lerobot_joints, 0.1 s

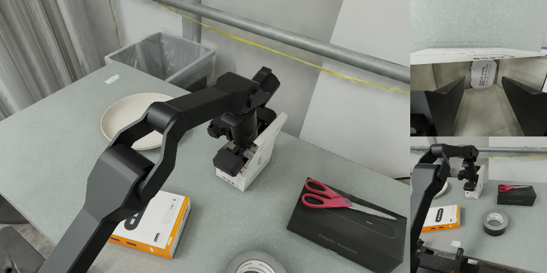R joints -5 149 133 -56 0 -90, 572 -51 54, 32 -2 -95, 95 -7 32, 55. Camera 110 -232 581, 60 40 -70, 56 -83 0
{"j1.pos": -5.0, "j2.pos": 148.9, "j3.pos": 132.9, "j4.pos": -55.6, "j5.pos": -0.3, "j6.pos": -90.5, "grip.pos": 64}

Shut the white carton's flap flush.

{"j1.pos": -5.1, "j2.pos": 146.5, "j3.pos": 131.7, "j4.pos": -56.3, "j5.pos": -0.3, "j6.pos": -90.2, "grip.pos": 17}
